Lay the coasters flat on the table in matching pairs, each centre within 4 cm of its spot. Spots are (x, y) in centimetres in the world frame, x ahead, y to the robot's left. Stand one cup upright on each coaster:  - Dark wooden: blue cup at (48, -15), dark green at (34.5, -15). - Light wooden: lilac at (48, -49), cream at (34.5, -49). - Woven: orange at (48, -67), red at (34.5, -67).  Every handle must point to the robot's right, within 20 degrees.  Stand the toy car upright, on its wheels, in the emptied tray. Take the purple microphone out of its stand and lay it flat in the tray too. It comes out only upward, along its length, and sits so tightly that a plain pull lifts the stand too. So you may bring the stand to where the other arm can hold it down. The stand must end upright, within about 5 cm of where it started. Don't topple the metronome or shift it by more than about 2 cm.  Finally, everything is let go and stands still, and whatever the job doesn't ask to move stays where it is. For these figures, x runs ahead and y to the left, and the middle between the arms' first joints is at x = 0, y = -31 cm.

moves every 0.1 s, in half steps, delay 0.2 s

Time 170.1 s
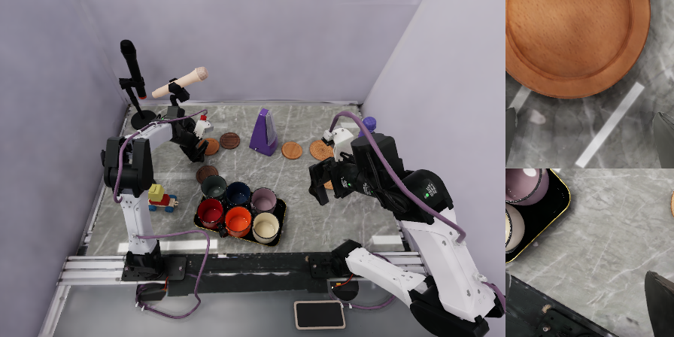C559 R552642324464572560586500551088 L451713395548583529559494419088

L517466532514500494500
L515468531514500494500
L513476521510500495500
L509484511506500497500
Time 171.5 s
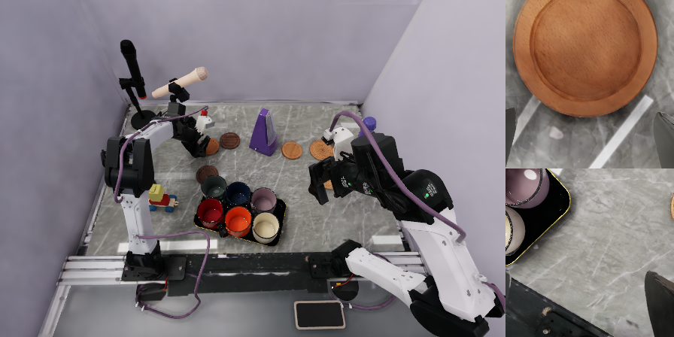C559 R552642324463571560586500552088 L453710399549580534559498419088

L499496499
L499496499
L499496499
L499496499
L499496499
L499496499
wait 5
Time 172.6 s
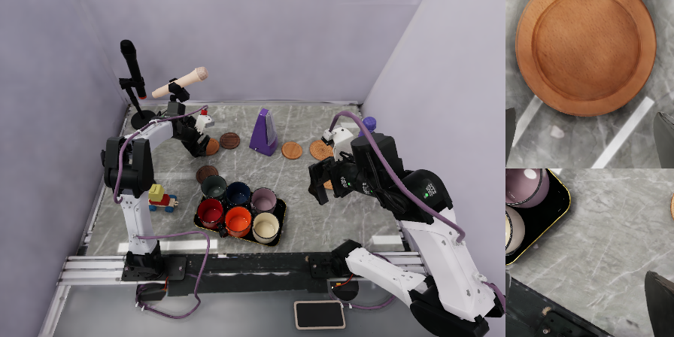C559 R552642324464571560586500552088 L453709400550580534559498419088

L500510500
L501516501
L509522505
L512526508
L513526509
L513532512
L513536512
L512540514
L510542515
L513542515
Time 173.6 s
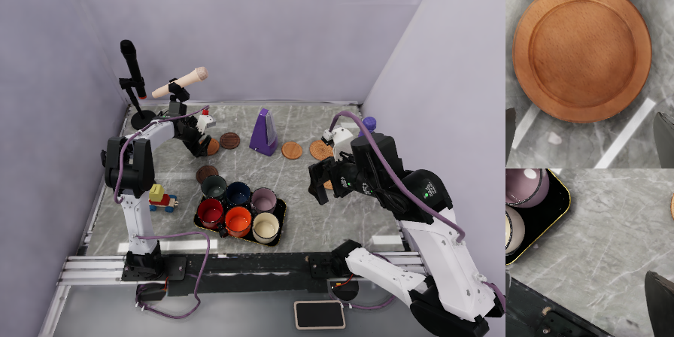C559 R552642324464571560586500552088 L455709400550579535558499419088

L516538518
L512534517
L509532514
L503532511
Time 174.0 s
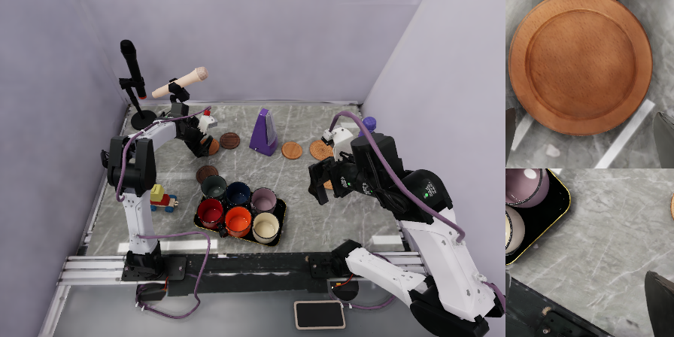C559 R552642324464571560586500552088 L457710401551579534558498419088

L500534508
L500534508
L500534508
L502532507
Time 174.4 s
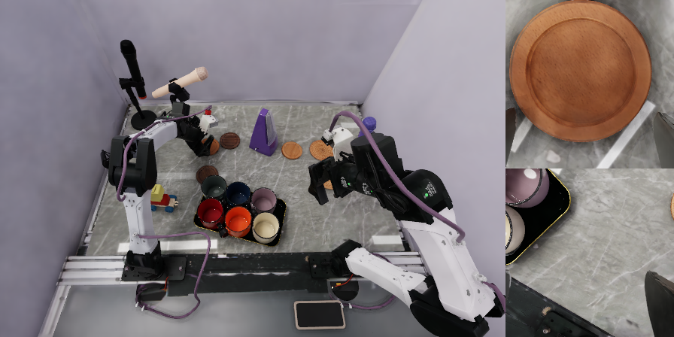C559 R552642324464571560586500552088 L457710402551579535558498419088

L500520506
L499506504
L496506499
L494506497
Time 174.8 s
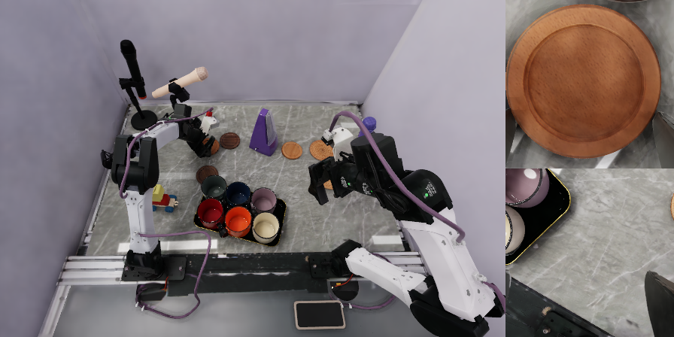C559 R552642324464571560586500552088 L458714403551579534558498419088

L494506497
L496506496
L497506497
L498504496
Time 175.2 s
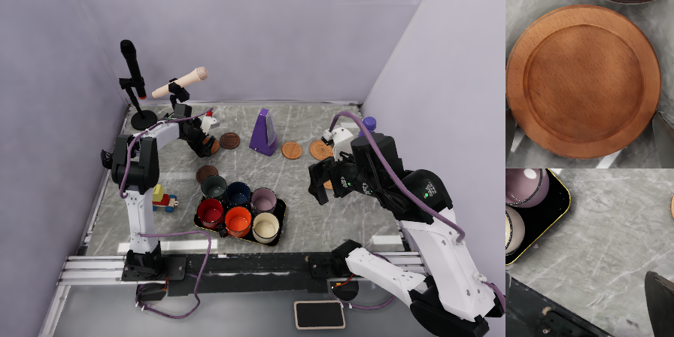C559 R552642324464571560586500552088 L457714403550579535559498419088

L498504496
L498504496
L498504496
L498504496
L498504496
L498504496
L498504496
L498504496
L498504496
L498504496
L498504496499502499482
L499504499499502499482
L500504497499502499486
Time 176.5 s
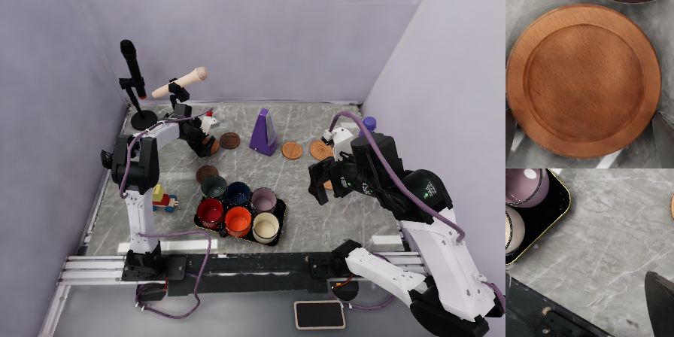C559 R552642324464571560586500552088 L457714403550580535559499419085

L503504497499502499486
L504504496499502499486
L503504497
L501504496
L501504496
L503504497
L503504497
L503504497
L503496497
L503490497
L503474497503502497490
L503458497507502498490
L503424497514502497490
L503390497521502495490
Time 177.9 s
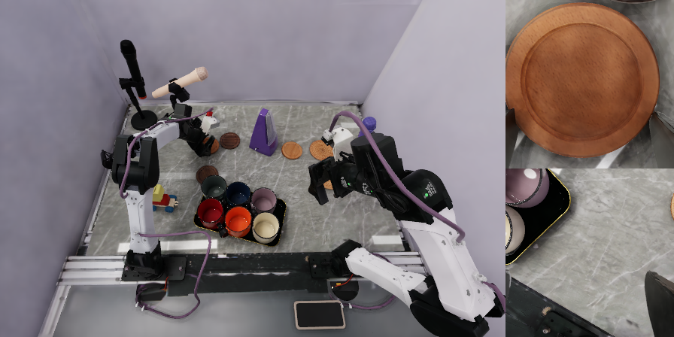C559 R552642324464571560586500552088 L457714403549580535559499419084

L506380497521502495490
L510374504523502496490
L521384506521504495490
L527398503518506495490
L554398495517510497490
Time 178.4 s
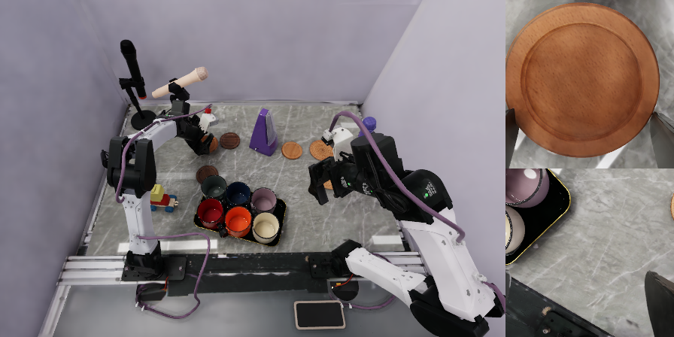C559 R552642324464571560586500552088 L457707400550580535559499419084

L576392489518516495490
L575390493521514495490
L579396489521514495490
L576406486520514494490
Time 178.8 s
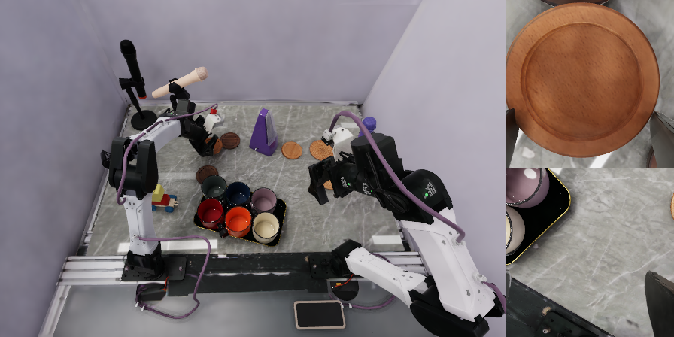C559 R552642324464571560586500552088 L465704396551581529552497415084

L574412485520512494490
L579418480520514494490
L583420479520514494490
L576424478517512494490
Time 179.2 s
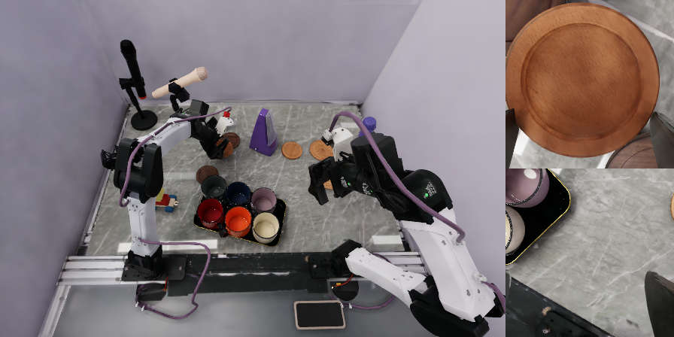C559 R552642324464571560586500552088 L477702391554581523544496410084

L576432475517512494490
L575436472515510495490
L571438476515510495490
L577442473515510495490
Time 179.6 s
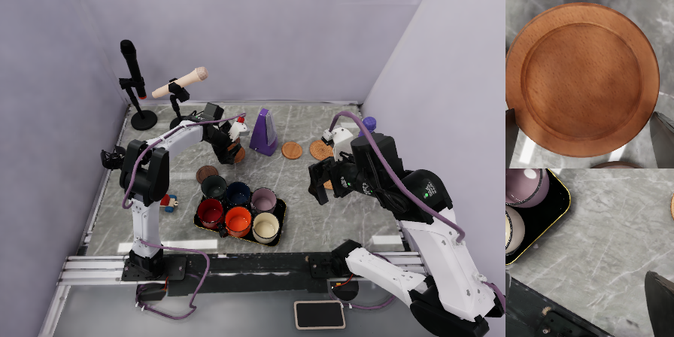C559 R552642324464571560586500552088 L488702384556581517535495407084

L577446473515510495490
L574448479515510495490
L580452482515510495490
L584456486514510494490
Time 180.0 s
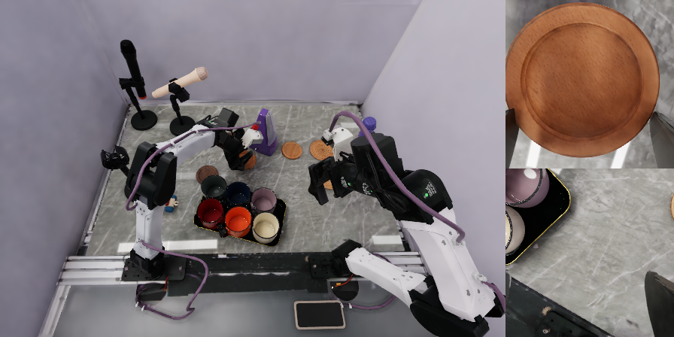C559 R552642324464571560586500552088 L500702376556582512527495404084

L582460492514508494490
L586466493511506494490
L588468494511506494490
L586464499511504494490
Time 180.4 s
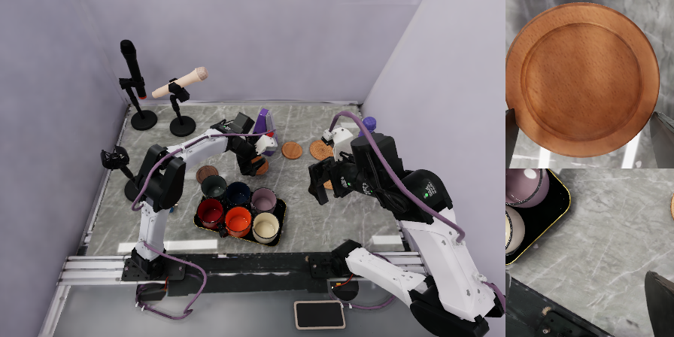C559 R552642324464571560586500552088 L512702371557582507518496402084

L591462500512504493490
L593460500510502493490
L589460501510500493490
L591466500508500491490
